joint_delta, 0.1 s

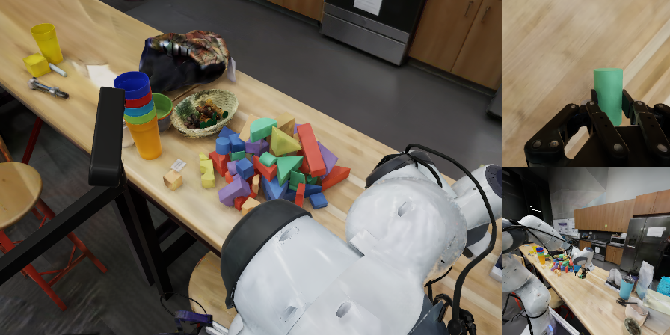R joints -10 -22 -12 -154 19 134 25, 390 -96 73, 14 26 -95, 84 48 26, 35. Camera -209 -19 875, 60 31 -73, 46 -89 1

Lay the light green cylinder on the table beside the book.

R483531453523493489426465
